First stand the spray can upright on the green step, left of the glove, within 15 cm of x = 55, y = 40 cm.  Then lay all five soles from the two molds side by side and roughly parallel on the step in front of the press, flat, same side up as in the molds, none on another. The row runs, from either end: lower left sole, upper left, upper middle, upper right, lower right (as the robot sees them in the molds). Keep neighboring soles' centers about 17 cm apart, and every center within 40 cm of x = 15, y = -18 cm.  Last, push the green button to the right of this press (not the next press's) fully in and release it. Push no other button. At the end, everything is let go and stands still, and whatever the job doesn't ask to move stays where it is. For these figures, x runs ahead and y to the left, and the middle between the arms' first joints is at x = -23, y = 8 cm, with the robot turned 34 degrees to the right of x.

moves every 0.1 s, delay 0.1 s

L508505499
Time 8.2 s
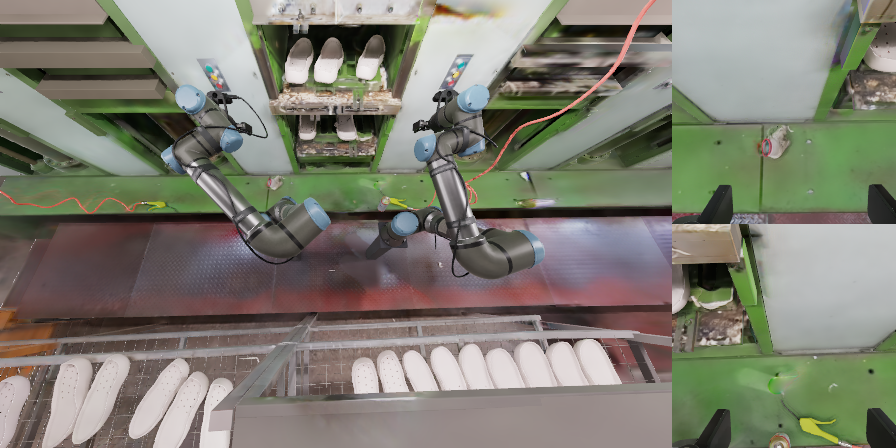C571 R599667424500587550600501499088 L388667420498588548600501502088

L516510499500501500500
L534521497499503500500
L546527496499504500500
L560535494499505500500
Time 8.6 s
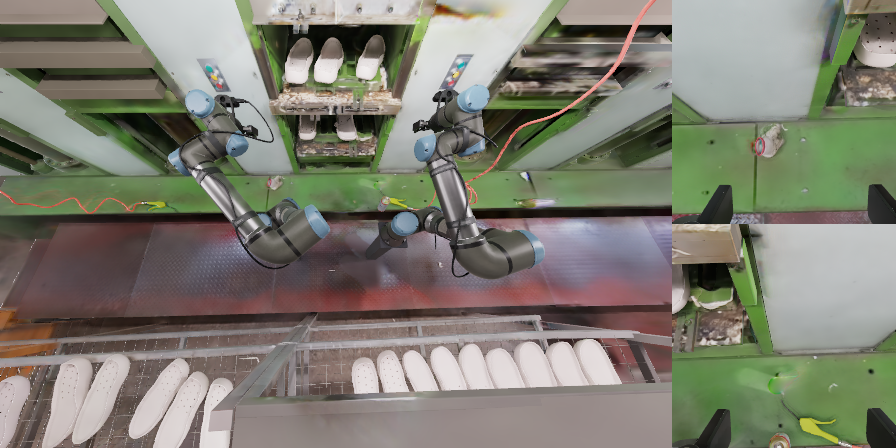C571 R599667424500587550600501499088 L396672420500588547600501499088

L564537494499504501500
L567540494498505501500
L567540494498505500500
L566541494498505500500
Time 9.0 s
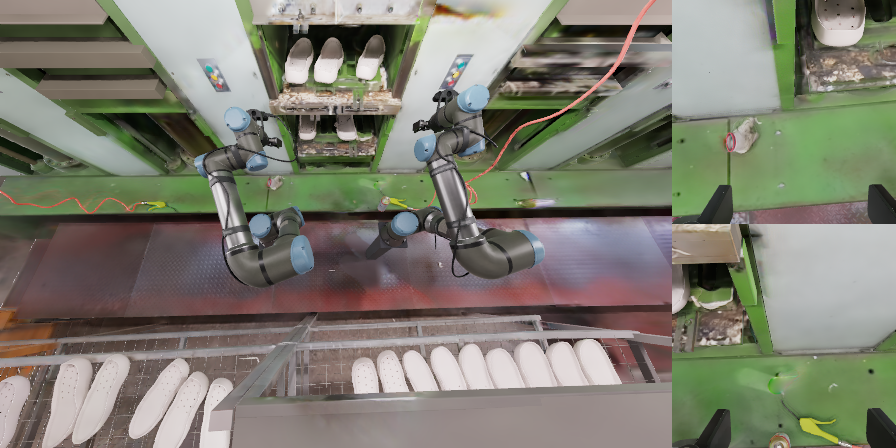C571 R599667424500587550600501499088 L419686417502589546600502493088

L566540494499505500500
L566540494499505501500
L567540493499505500500
L567541493498505500500
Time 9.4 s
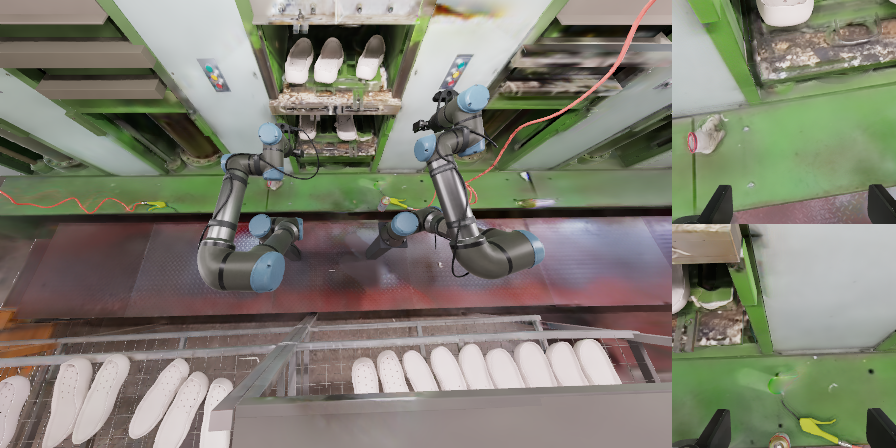C571 R599667424500587550600501499088 L444700415504590544599502487088

L567541493498505500500
L566541493498505500500
L566540493499505500500
L566540493499505500500
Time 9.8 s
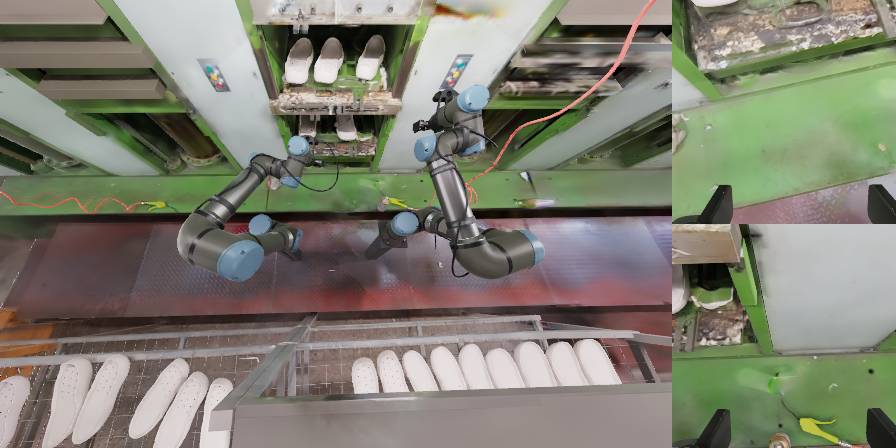C571 R599667424500587550600501499088 L468715413507591542598501480088

L567541492499505501500
L567540493498505501500
L567539493498505500500
L567539493499505500500
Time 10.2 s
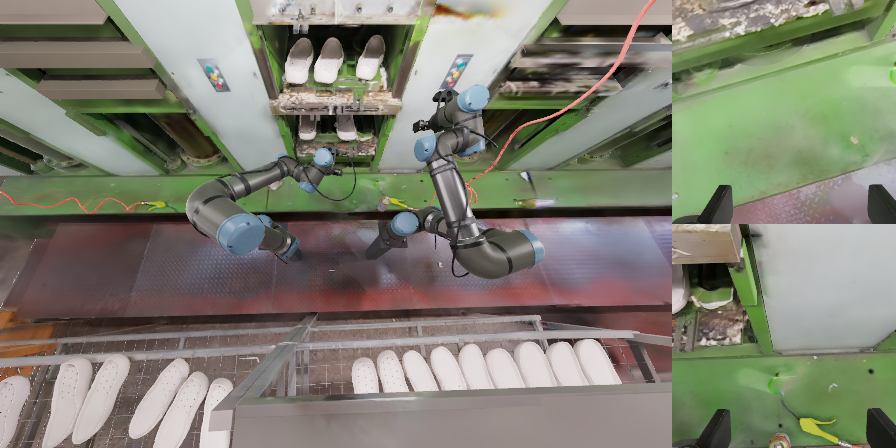C571 R599667424500587550600501499088 L492730410509591539596502474088

L567539492499504500500
L567539492499505500500
L567539492498505500500
L567540492499505500500
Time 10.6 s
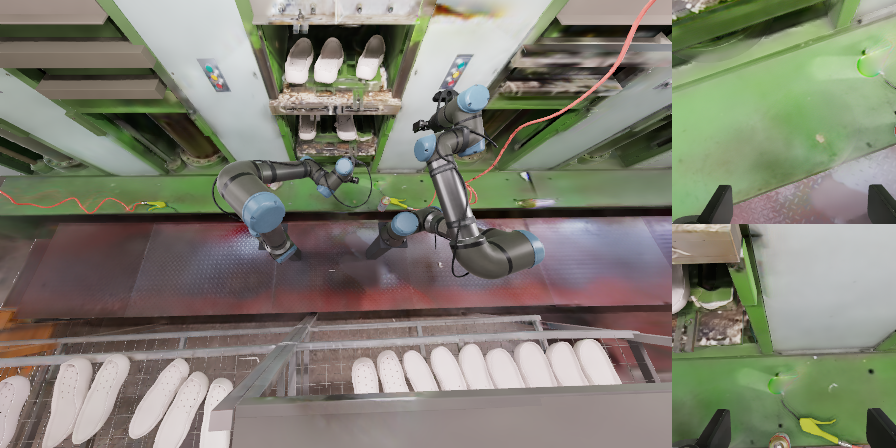C571 R599667424500587550600501499088 L517745407511592537595501468088

L567540492499504501500
L567540491499505500500
L567539491499505500500
L567540491499505500500
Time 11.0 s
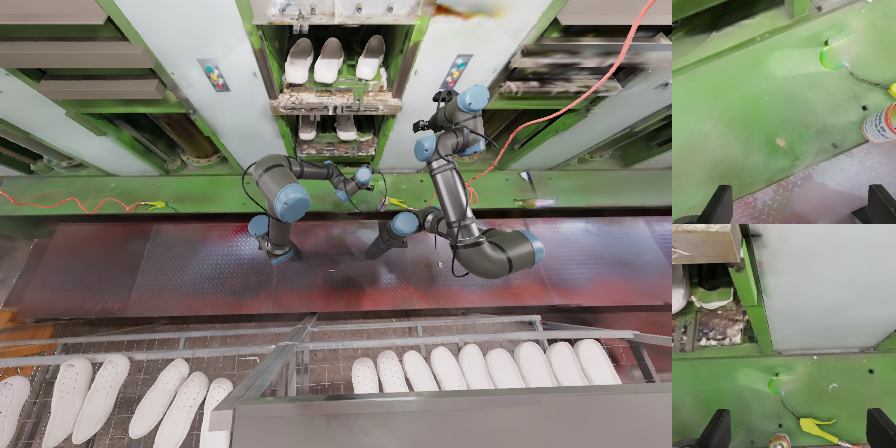C571 R599667424500587550600501499088 L541759403513593535592501462088

L567540491498505500500
L566540491498505500500
L566540490498505500500
L562537491499504501500
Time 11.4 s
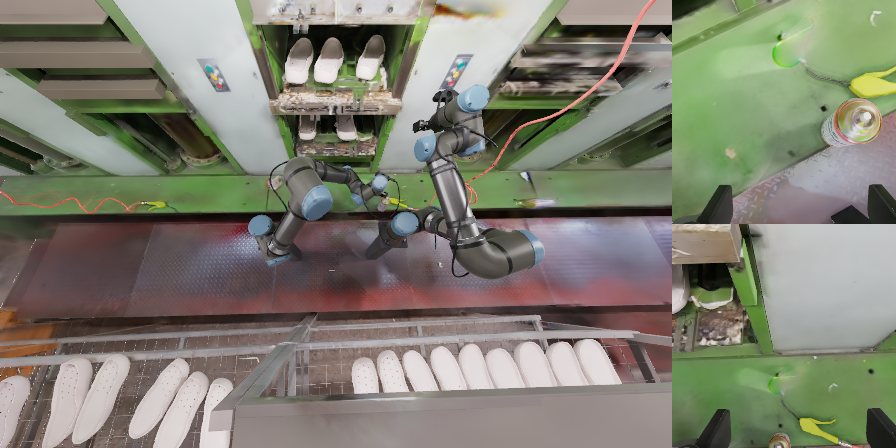C571 R599667424500587550600501499088 L565774400515593532590500456088

L556534492499504501500
L540525494499503500500
L527518496
L512508498
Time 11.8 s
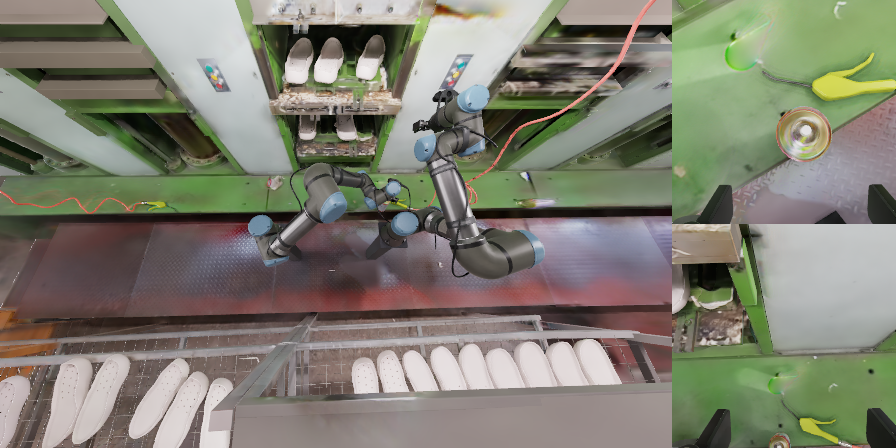C571 R599667424500587550600501499088 L583785397516594530588500452088

L506503499
hold
hold
L502508503
L503517506
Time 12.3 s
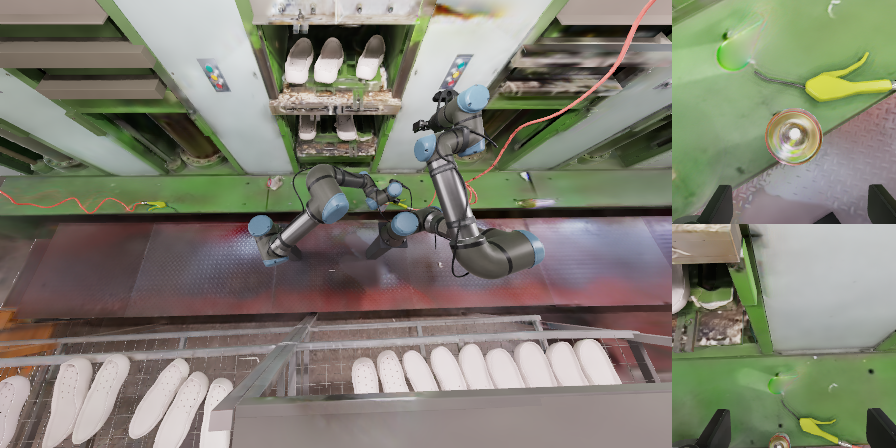C571 R599667424500587550600501499088 L586786397516594530588500452088

L506532512
L508541516
L510548518
L509548518
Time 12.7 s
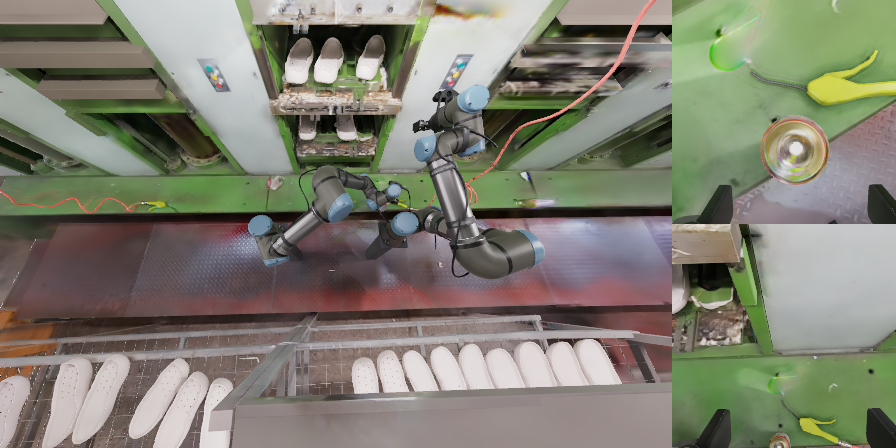C571 R599667424500587550600501499088 L588798401516594530588500452088

L507542515
L506535513
L505524508
L504518507
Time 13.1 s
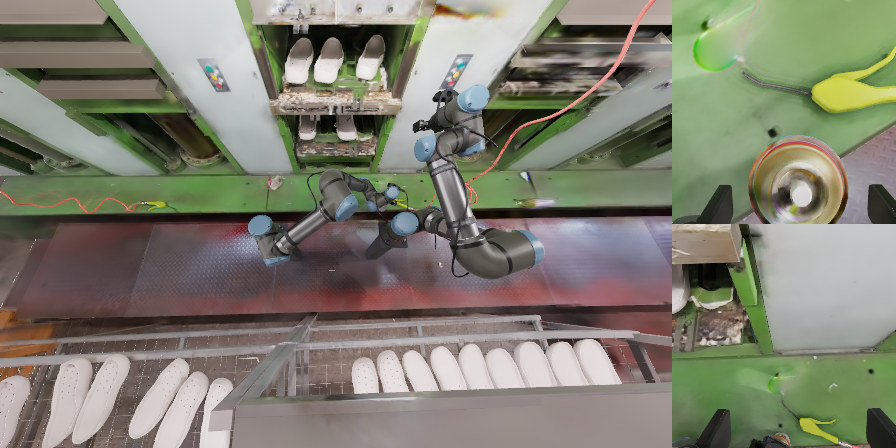C571 R599667424500587550600501499088 L591812406516594530588500452088

L501508503
L500504502
L500500501500501500460
L500500501500501500460
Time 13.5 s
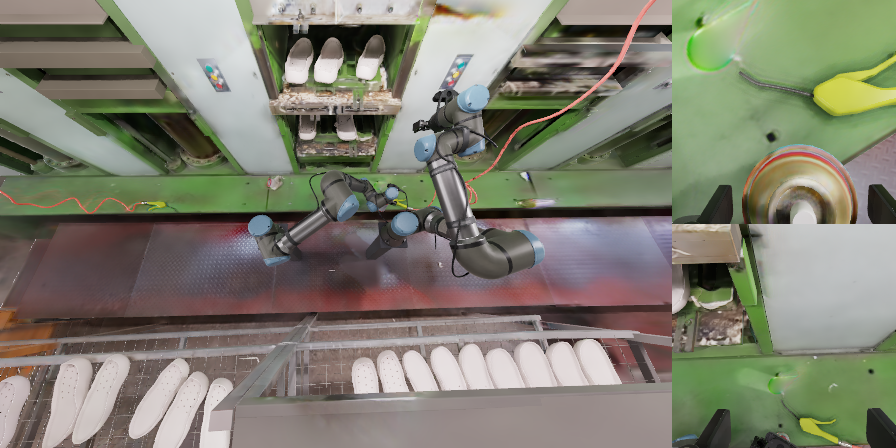C571 R599667424500587550600501499088 L591816407516594530588500452087

L500500501500500500460
L500500500500500500472
L500500500500500500475
L500500500500500500475
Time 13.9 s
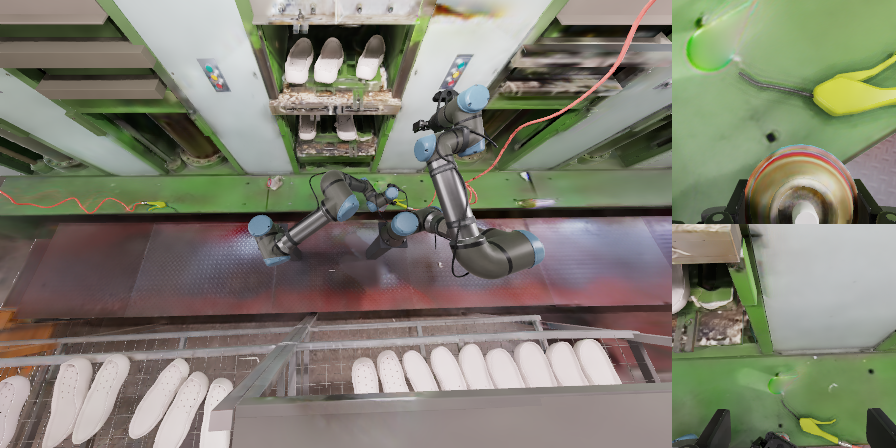C571 R599667424500587550600501499088 L591816407516594530587500451066

L500500500500500500475
hold
hold
hold
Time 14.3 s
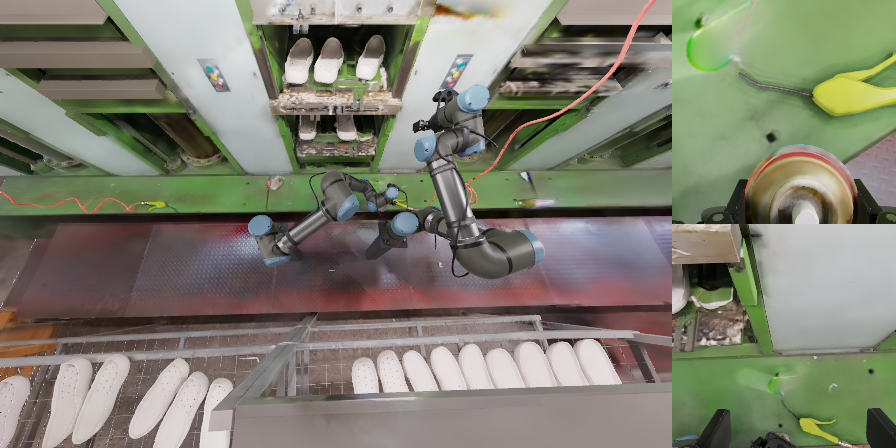C571 R599667424500587550600501499088 L591816407516594530587500451066

hold
L500492500
L500484500
L500469500
L500461501
L500464501
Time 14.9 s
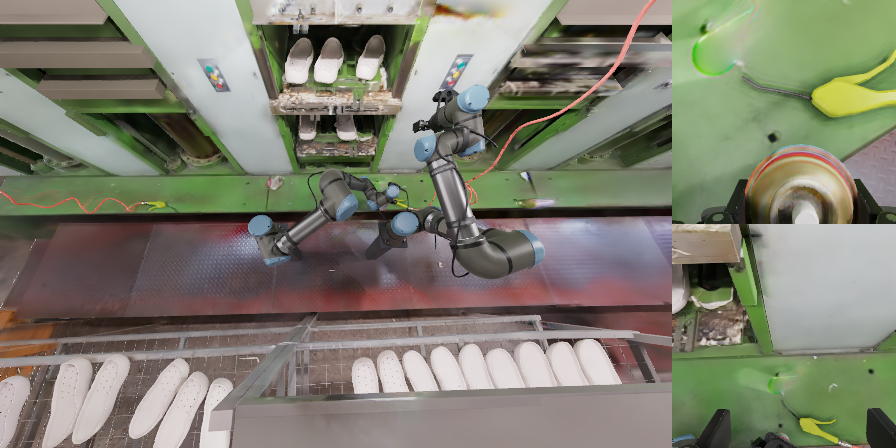C571 R599667424500587550600501499088 L591809407516594530587500451066

L500473500
L500486500
L500493500
L501498500
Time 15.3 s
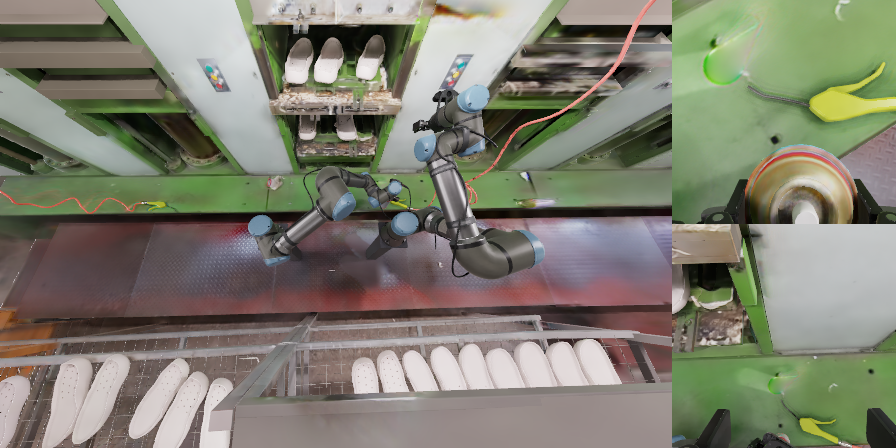C571 R599667424500587550600501499088 L591801407516594530587500451066

hold
hold
L501498500
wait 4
L491498504
L483497507
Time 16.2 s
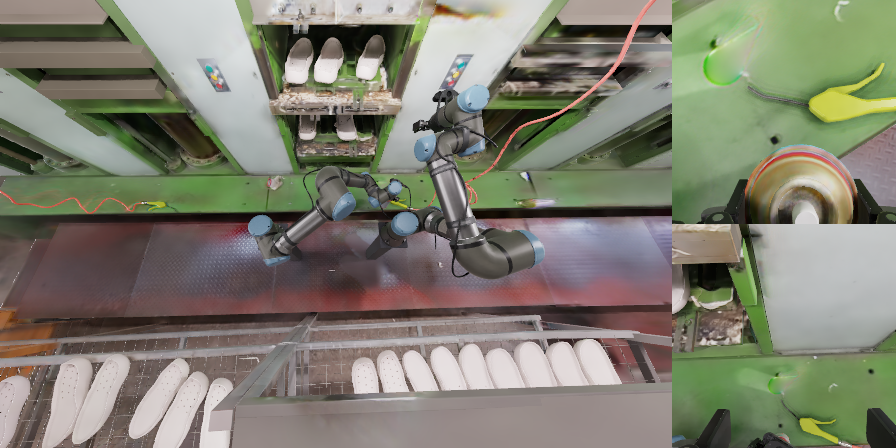C571 R599667424500587550600501499088 L591801407516594530587500451066

L464494515500498500490
L452493520
L437490526500497500490
L433489528
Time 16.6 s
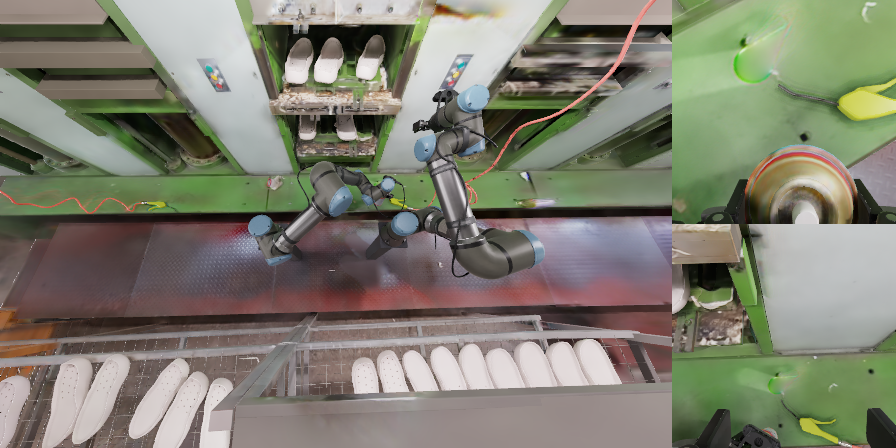C571 R599667424500587550600501499088 L578798413516594530588500453066

L429489528500497500490
L429489527500497500490
L427491524500496500490
L427491522500497500490
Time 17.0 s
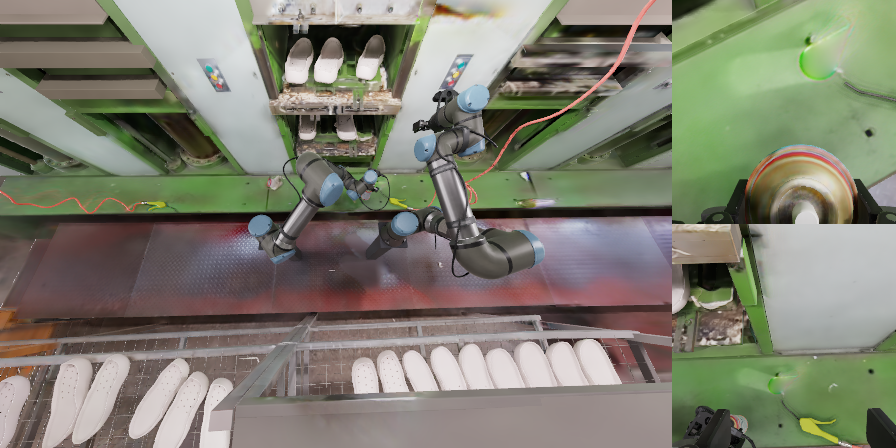C571 R599667424500587550600501499088 L553794423515594531590500456066

L425493519500496500490
L426493518500496500490
L424494515500496500490
L424495514499497500490
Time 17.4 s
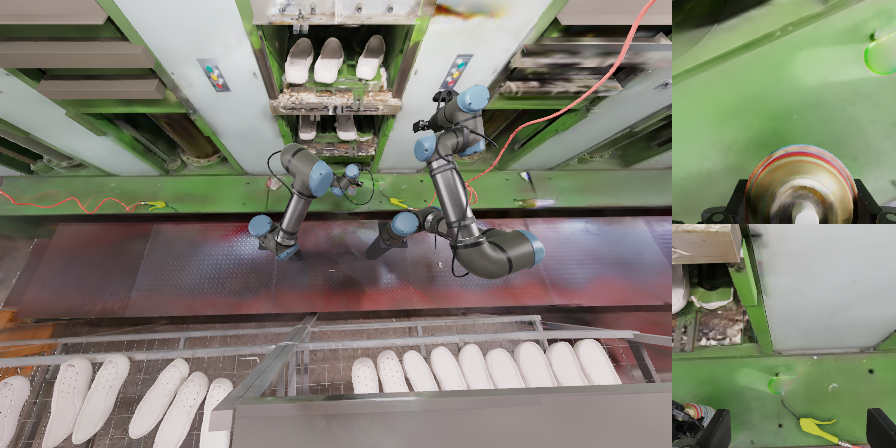C571 R599667424500587550600501499088 L526791430514594532592500460066

L423496510499496500490
L424497509500496500490
L424498506500495500490
L423498505500496500490
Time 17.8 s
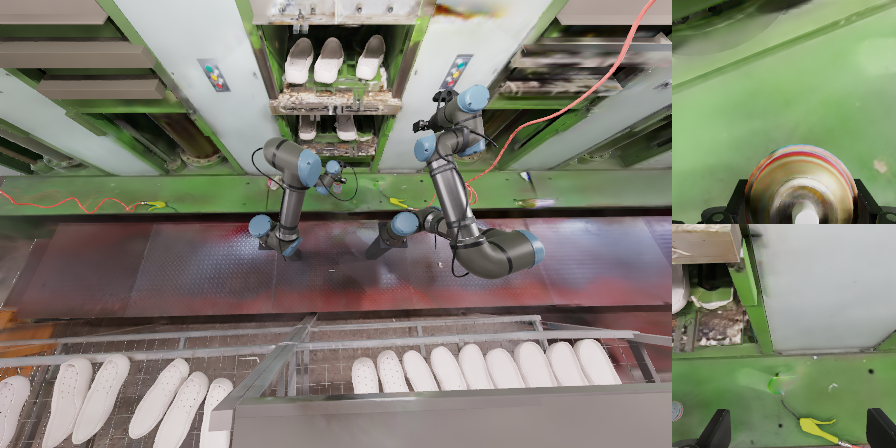C571 R599667424500587550600501499088 L498789434512594532594500465066

L423499502500495500490
L423500500500496500490
L423501499500495500490
L423501499500495500490
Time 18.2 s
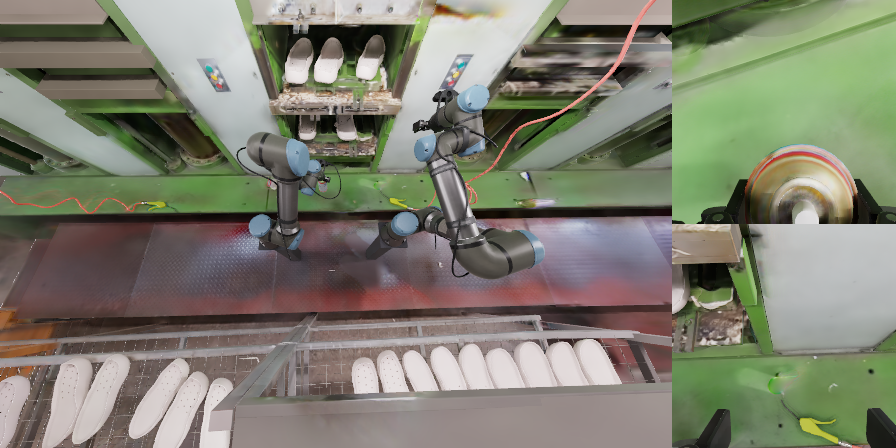C571 R599667424500587550600501499088 L470788435510594533595500470066

L423501499500495500490
L423501498499495500490
L423500498499495500490
L423500498500495500490
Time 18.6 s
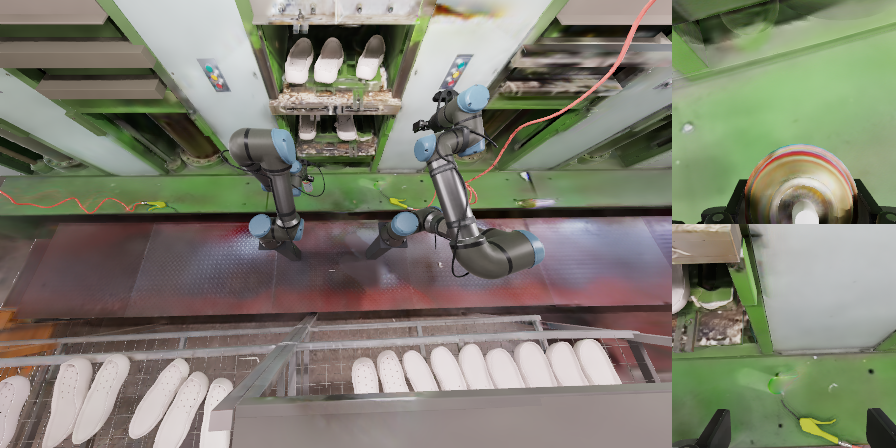C571 R599667424500587550600501499088 L442788435508594533597500476066

L424501499500496500490
L424501499500496500490
L424501499500495500490
L424501497500495500490
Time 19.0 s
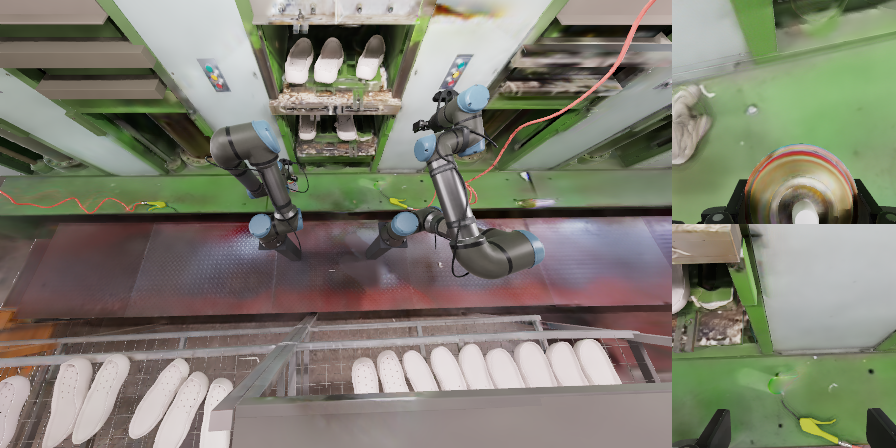C571 R599667424500587550600501499088 L414788436506594534598500482066

L424501497499495500490
L424501498499495500490
L423500500500495500490
L423501499500495500490
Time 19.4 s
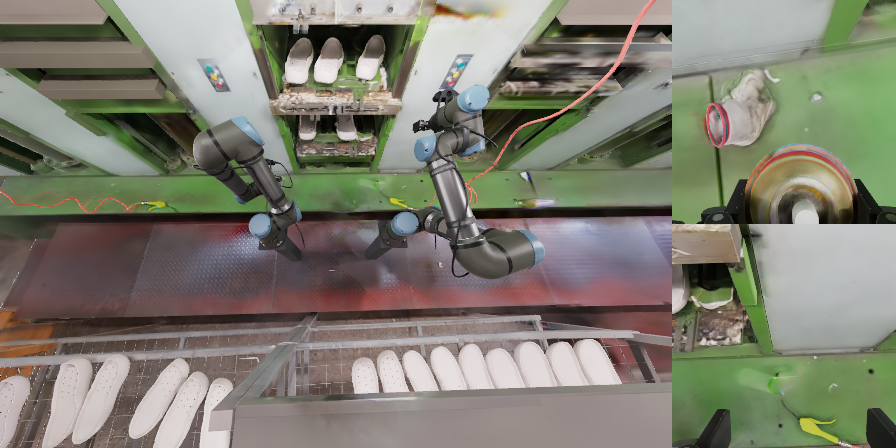C571 R599667424500587550600501499088 L386788435504594534599500488066

L424501498500496500490
L424502498500495500490
L425505500500495499490
L425508501500495499490
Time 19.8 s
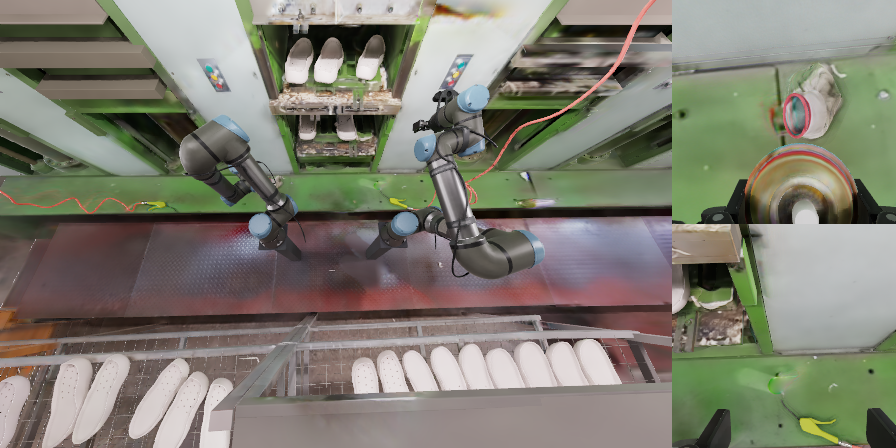C571 R599667424500587550600501499088 L358788435501594534600501494066

L428518504500496499490
L431526506500496500490
L446537507499497500490
L459541506499497500490
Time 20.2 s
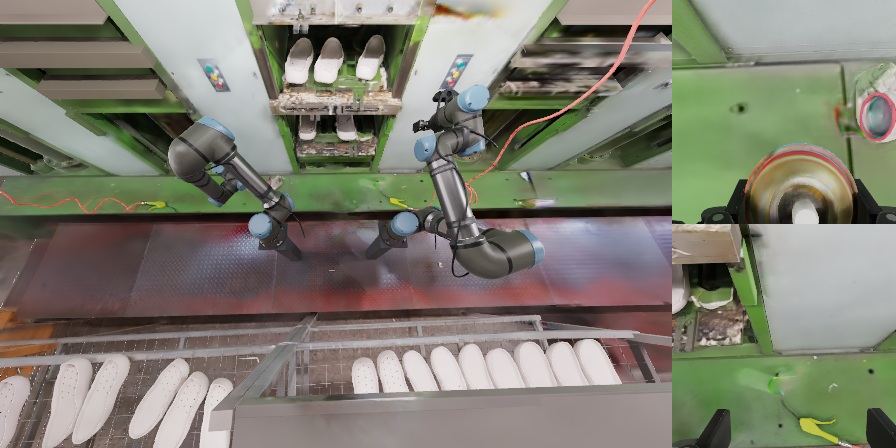C571 R599667424500587550600501499088 L332795437500594535600500500066

L480542503
L491538501
L500528499
L500520499
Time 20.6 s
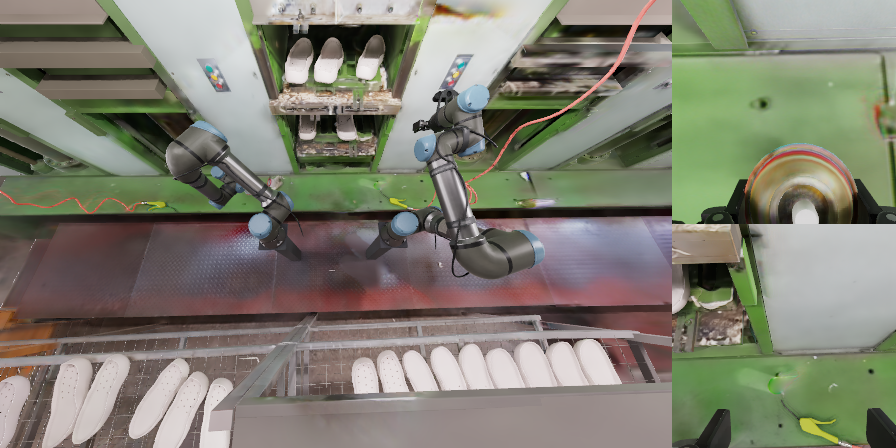C571 R599667424500587550600501499088 L324808439499594534600501502066

L500512499
L501509499
L501507499
L501507498
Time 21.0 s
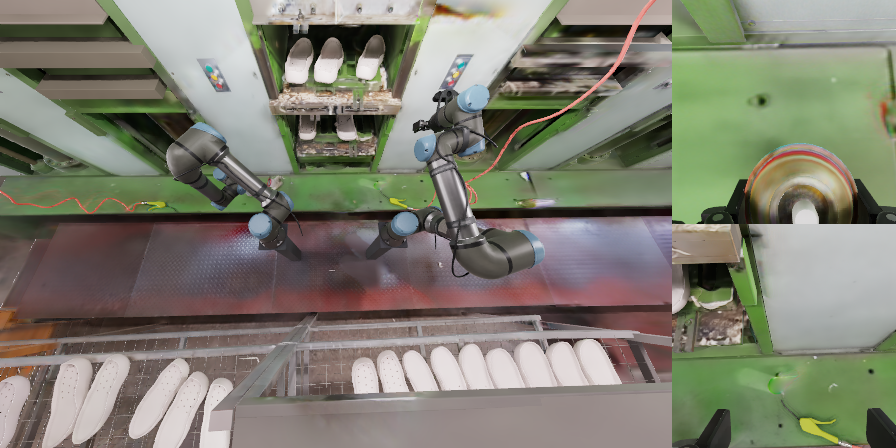C571 R599667424500587550600501499088 L324812439499594534600501502066

L500506499
L500504499
L500502499
L501502498
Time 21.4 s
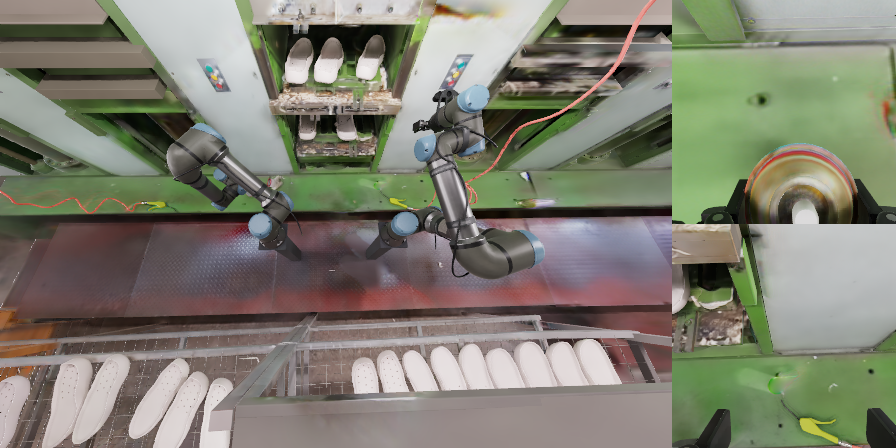C571 R599667424500587550600501499088 L324813439499594534600501502066

L501502498
L501502499
hold
hold
hold
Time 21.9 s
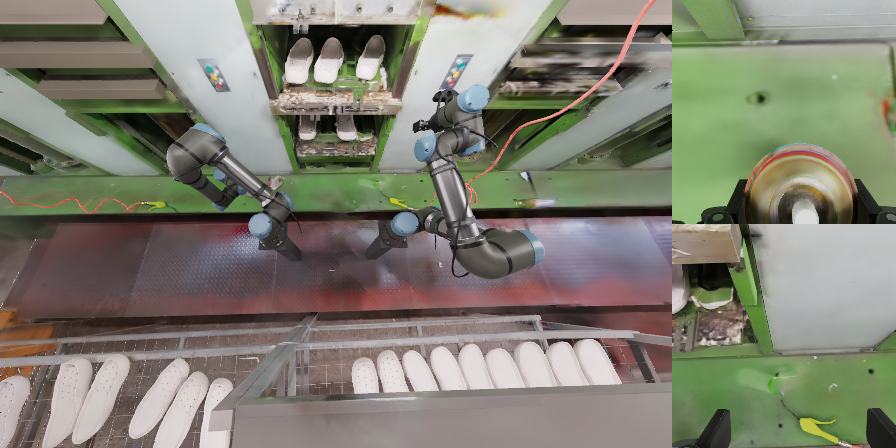C571 R599667424500587550600501499088 L324814438499594534600500502066

hold
L500500500500500500522
L500500500500500500522
L500500500500500500522
L501500500500500500513
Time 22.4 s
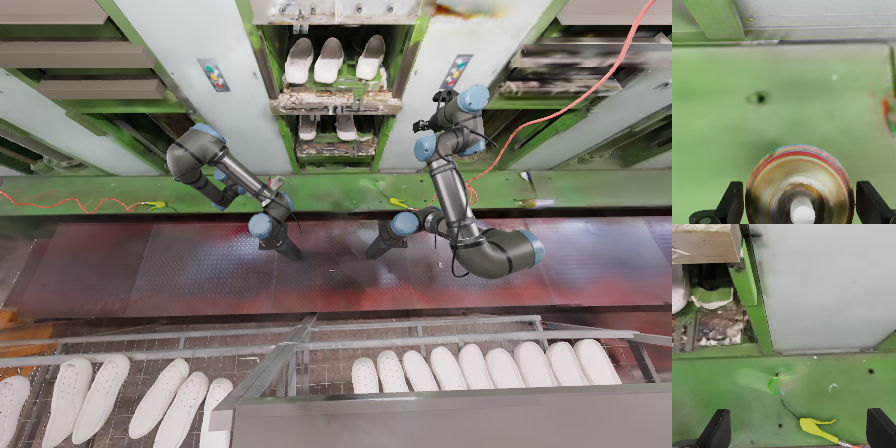C571 R599667424500587550600501499088 L324814438499594534600500502082

hold
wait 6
L500491496
L500482493
L499463487
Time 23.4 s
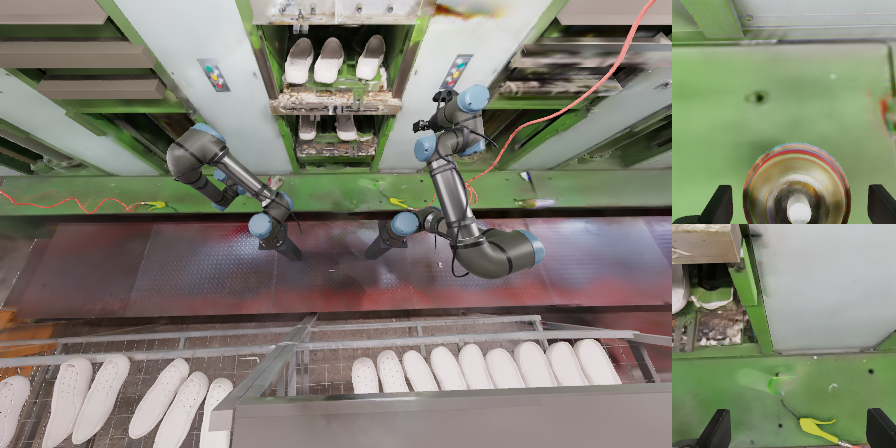C571 R599667424500587550600501499088 L324813438499594534600500502088

L499452484
L503447484502503501500
L508451487503505502500
L522462496506512506500
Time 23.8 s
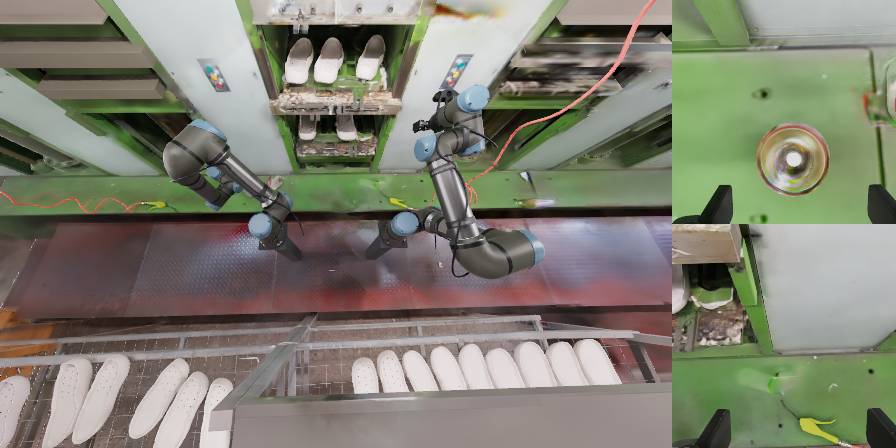C571 R599667424500587550600501499088 L325797432499594535600501500088

L533469503508517510500
L548473511511525515493
L555470514512529517493
L561469515514532518489
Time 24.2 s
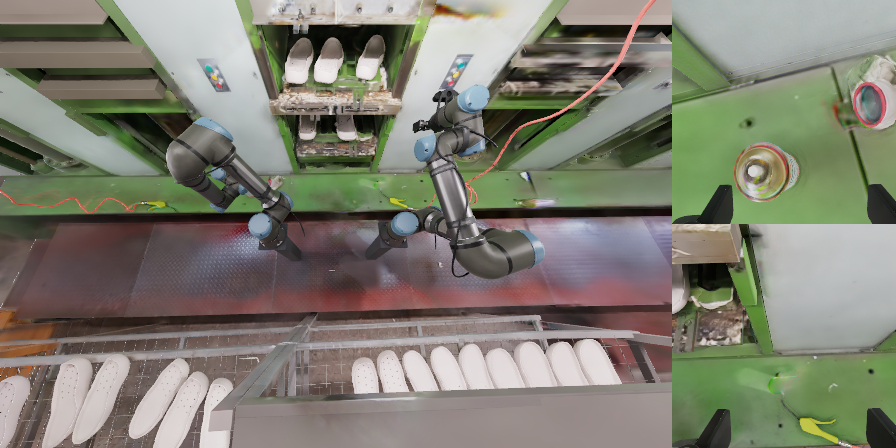C571 R599667424500587550600501499088 L338785433496589545596515478084

L560470515514532517500
L563469516514531517492
L565467518513531517500
L568466521513529517494
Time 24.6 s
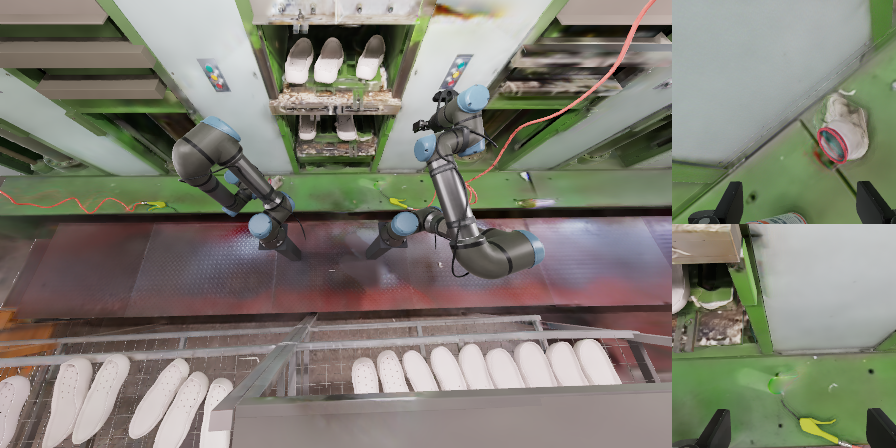C571 R599667424500587550600501499088 L361774439499580561575541448074

L568466522512527516500
L568467524511524514500
L568466525509522512500
L567466527508520511500
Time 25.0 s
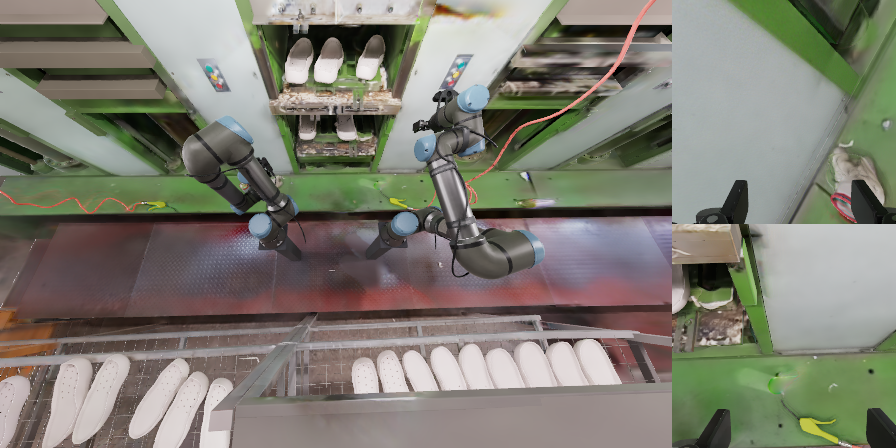C571 R599667424500587550600501499088 L386762447507571571545561435070

L566466529508518510500
L565467529508516509500
L565467530507515508500
L565467531506513508500
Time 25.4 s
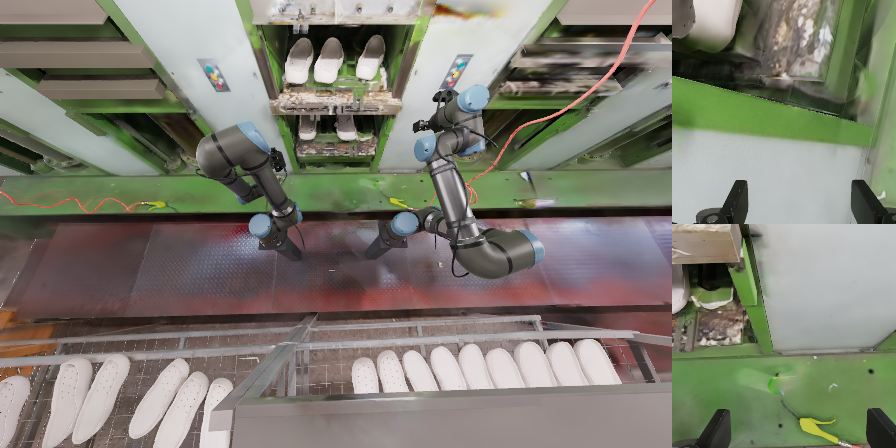C571 R599667424500587550600501499088 L410750457515565575522571434070

L565468532506512507500
L560470530505511506500
L555472527504510505500
L539479520503507504500
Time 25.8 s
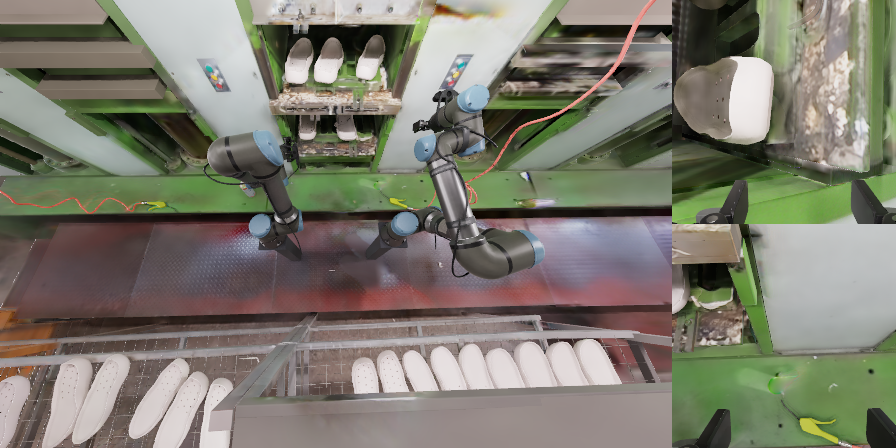C571 R599667424500587550600501499088 L433740468521561576505577436070

L528485514503505503500
L511494506
L505497503
hold
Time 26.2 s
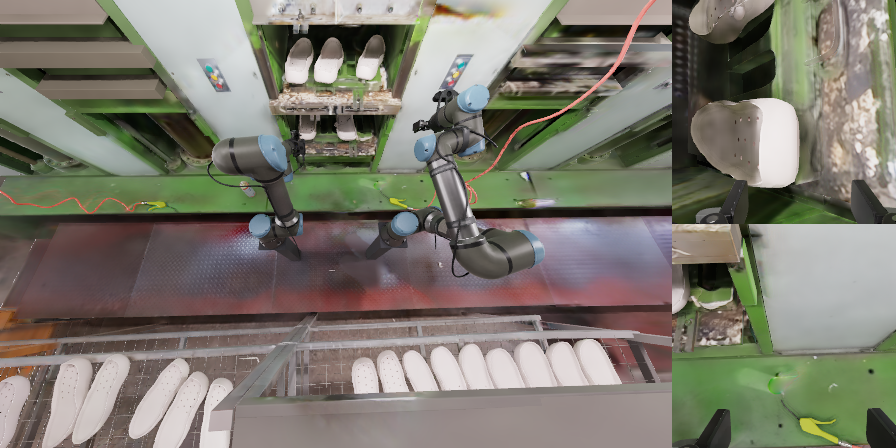C571 R599667424500587550600501499088 L443735472524560576499579438070

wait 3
L502502509
L505506518
L509513533
L512517542
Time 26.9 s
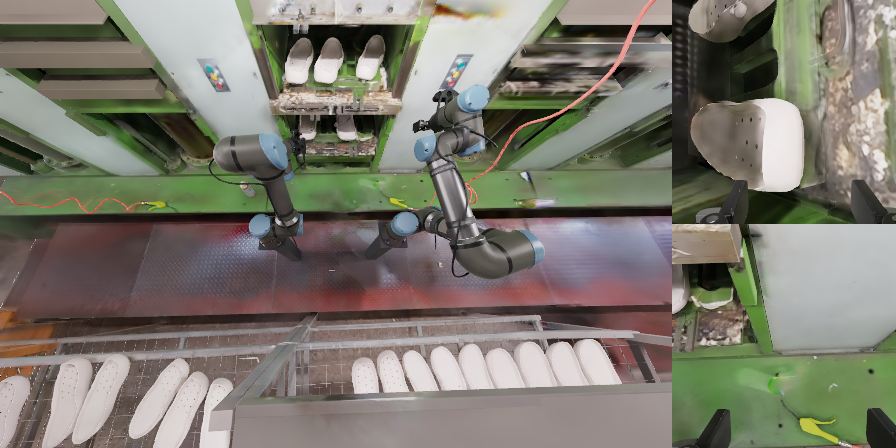C571 R599667424500587550600501499088 L443736476524560576499579439070

L513522544500501500500
L512523538
L508519526
L506514518
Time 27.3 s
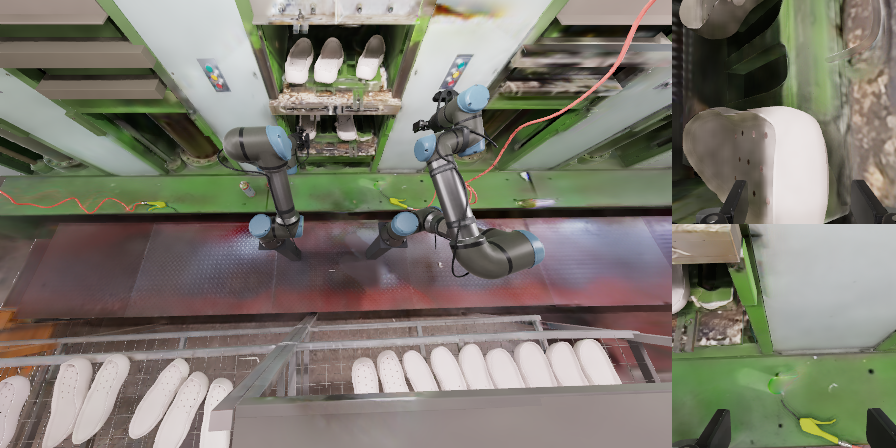C571 R599667424500587550600501499088 L448743491524560576498579439070

L504509510
L503507509
L502504505
L501502502
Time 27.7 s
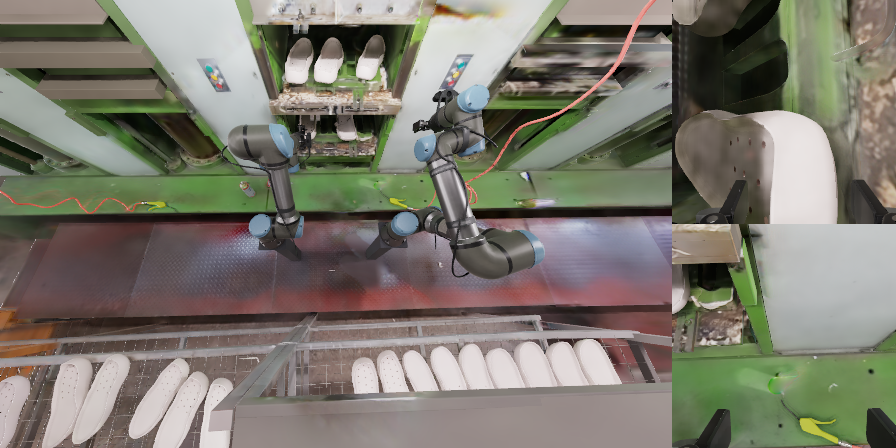C571 R599667424500587550600501499088 L449747495524560576498579439070

L501501499500500500460
L500501500500500500460
L500501500500500500460
L500501500499500500460
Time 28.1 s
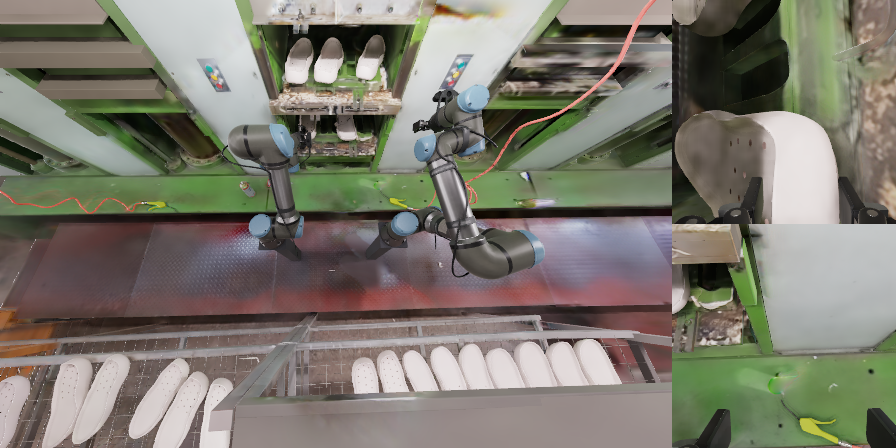C571 R599667424500587550600501499088 L449747495524560576498579439049

L500501500499500500460
L500501500500500500460
L500501499500500500460
hold
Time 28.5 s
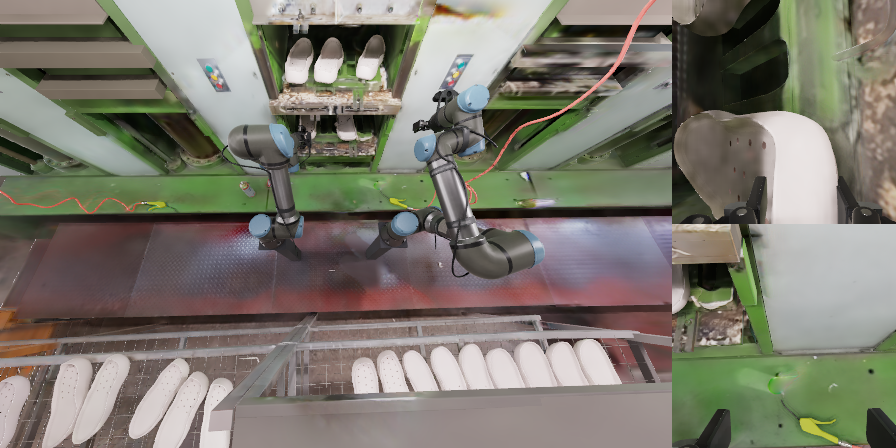C571 R599667424500587550600501499088 L449747496524560576498579438046

hold
hold
hold
L499493497502500499490
L498485494504500499490
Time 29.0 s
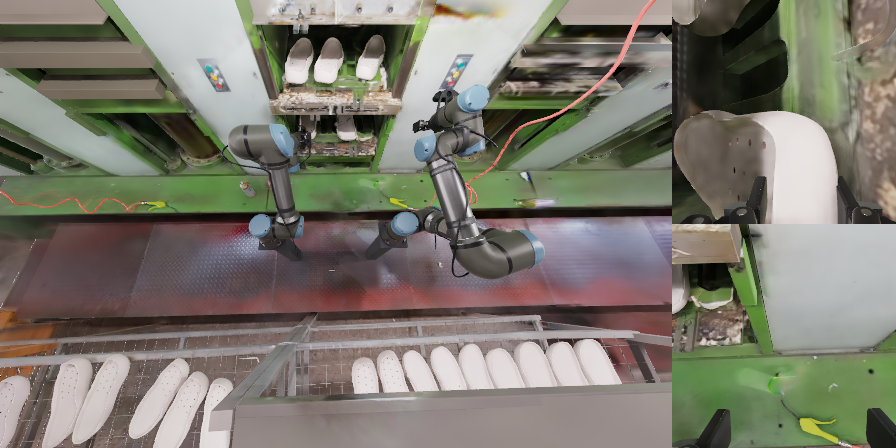C571 R599667424500587550600501499088 L449747495524560576498579438046

L498479492506500498490
L498477493506500498490
L499485496504500499490
L499492499
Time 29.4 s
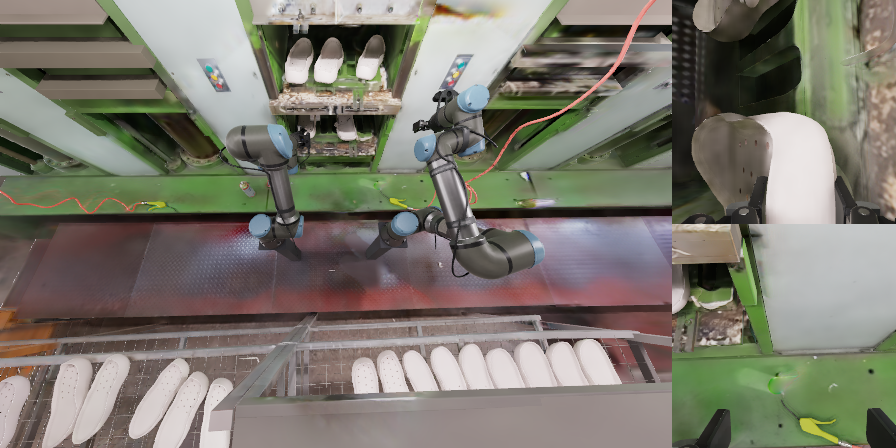C571 R599667424500587550600501499088 L449741493526555579500582443044

L500497501
L500497501
L500497501
L500497501
L500498501
L500498501
hold
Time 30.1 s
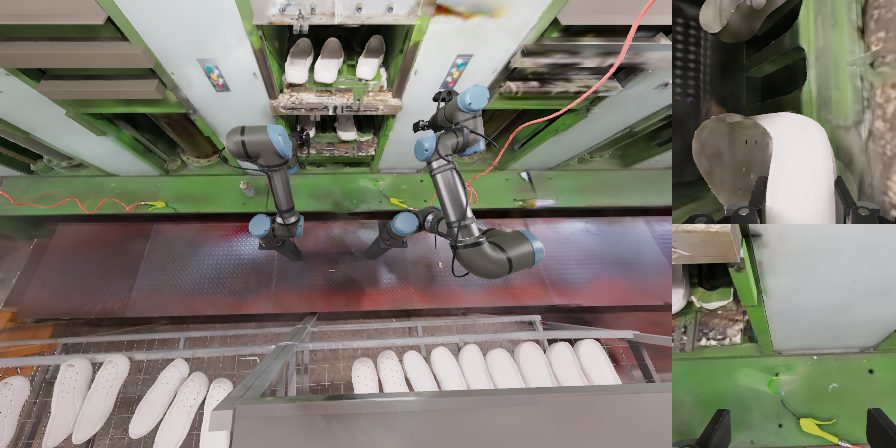C571 R599667424500587550600501499088 L448740492526555580500583444044

hold
hold
L499498491
L499495482501500499490
L498490463503500498490
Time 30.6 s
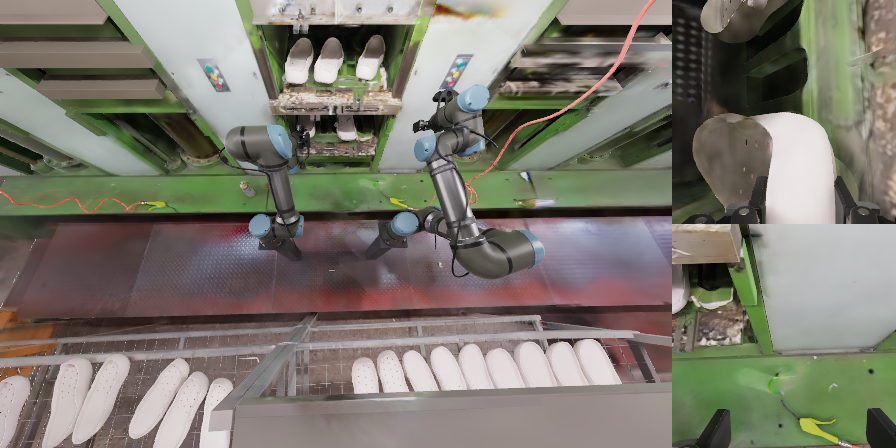C571 R599667424500587550600501499088 L448739491526554580500583444044

L499487450504500498490
L503486435504499499490
L508487430504499499490
L516492427503498499490
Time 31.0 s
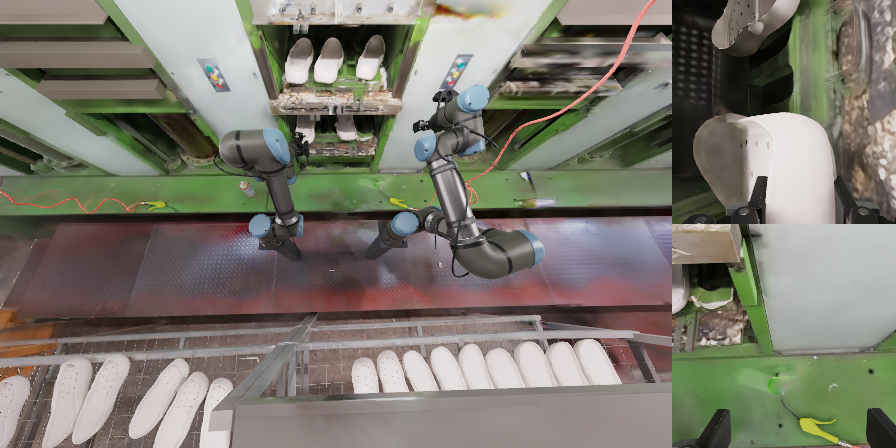C571 R599667424500587550600501499088 L449735472526550583501585448044

L521495428503497499490
L530499430501496499490
L533501432501496499490
L537504433500496500490
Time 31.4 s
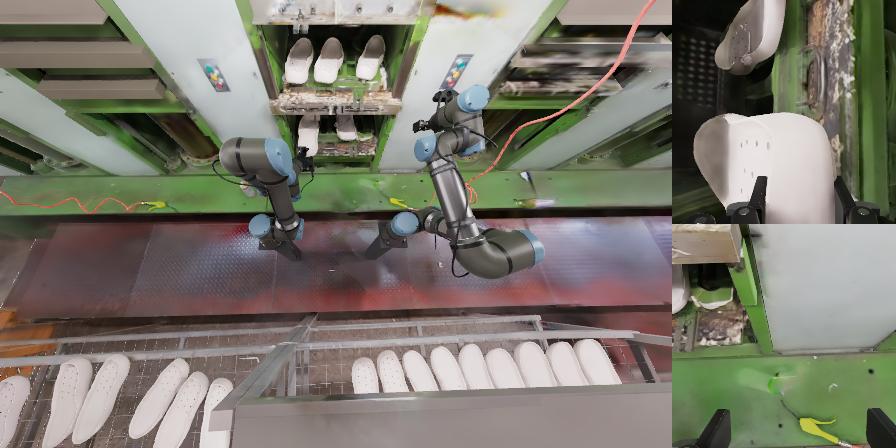C571 R599667424500587550600501499088 L457733446523547585504587451044

L537505434500496500490
L539507434500495500490
L538507435500496500490
L539513436500496500490
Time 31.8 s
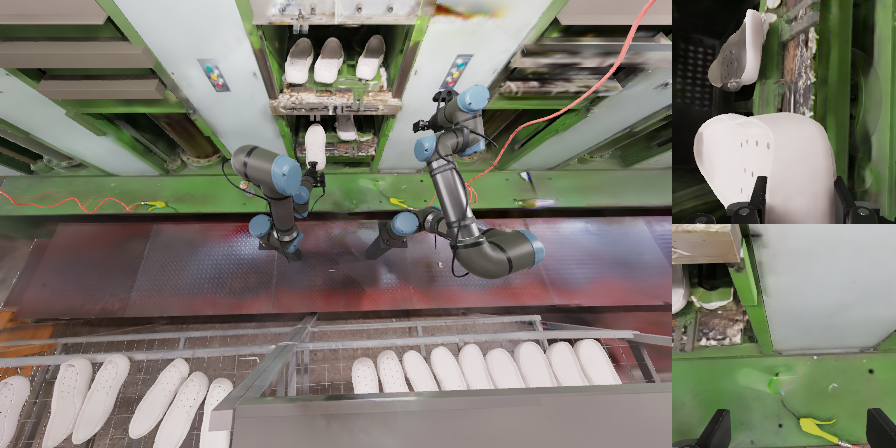C571 R599667424500587550600501499088 L471734422519547587507587452044

L540517438
L541529444
L541537449
L538552462499501500490
